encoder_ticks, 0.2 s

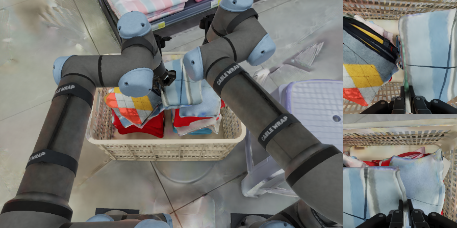R joints -61 -102 -94 -71 99 25, 552 -48 423, -2 17 -98, 7 -98 -18, 10. L joints -87 -88 -107 -75 80 -1, 473 97 424, 1 -17 -99, 6 -98 17, 10. Camera 56 42 1164, 40 2 -92, 3 -100 -1
1354,893,984,1239,3177,2334,10,1063,1049,826,1200,2960,2042,10

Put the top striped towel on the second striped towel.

1329,906,969,1244,3174,2324,0,1030,1032,840,1200,2964,2025,0
